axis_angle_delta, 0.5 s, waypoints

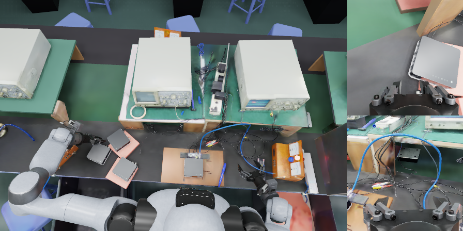R 301 -326 158, 80 22 -56, 27 -96 0, 90. L 411 508 60, 27 -38 -88, -48 -85 22, 37. Camera 29 45 1307, 42 3 -91, 6 -100 0

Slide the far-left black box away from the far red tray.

left position: -0.3 0.1 -2.9; rotation: 0.11 0.58 -0.81 0.7; gripper: 3.6
